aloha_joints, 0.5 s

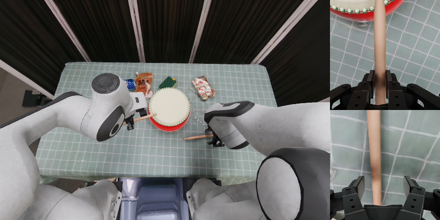R joints 22 -1 -35 -168 41 155 -15, 278 -293 38, -5 30 -95, -99 -14 1, 54. L joints -20 -25 -6 -161 -2 136 5, 326 102 194, 1 1 -100, -96 -29 -2, 14. Camera 120 -47 847, 36 -1 -93, -1 -100 1
[-0.346, -0.439, -0.101, -2.805, -0.032, 2.374, 0.081, 0.17, 0.384, -0.011, -0.609, -2.936, 0.716, 2.712, -0.262, 0.63]

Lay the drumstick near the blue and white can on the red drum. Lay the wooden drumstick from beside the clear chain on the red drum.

[-0.346, -0.443, -0.101, -2.805, -0.032, 2.371, 0.081, 0.00, 0.416, 0.098, -0.562, -2.886, 0.910, 2.733, -0.384, 0.63]
